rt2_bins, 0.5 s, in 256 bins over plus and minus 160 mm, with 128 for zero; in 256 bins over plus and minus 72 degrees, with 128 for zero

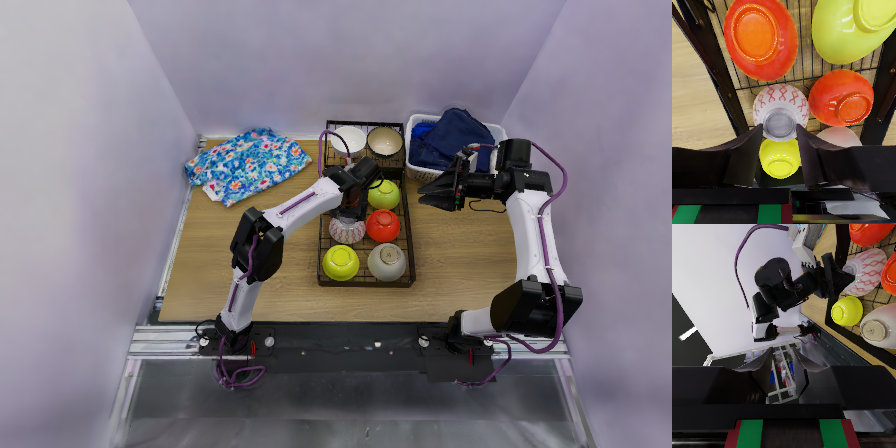R 272 -174 331, 29 92 -26, -10 -24 -97, 30. L 349 -8 104, 42 -7 -91, -14 -99 1, 53. Camera -162 36 949, 49 -1 -87, 0 -100 1

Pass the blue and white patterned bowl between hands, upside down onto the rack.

0 128 128 128 128 128 128 166 128 128 125 128 128 128 202
